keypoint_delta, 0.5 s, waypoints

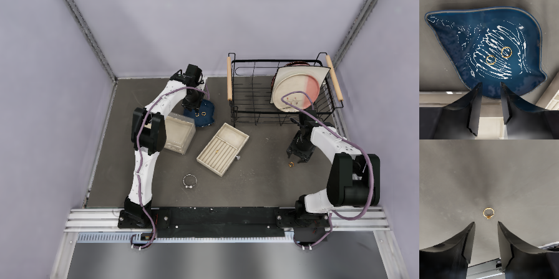R 331 895 399, 12 98 17, 82 0 -57, 37. L -100 872 643, 14 93 35, 93 0 -36, 30. Camera 946, -3 88 48, 100 3 0

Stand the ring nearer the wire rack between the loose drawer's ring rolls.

R506500507484505484491504478 L499500500498500501506500498
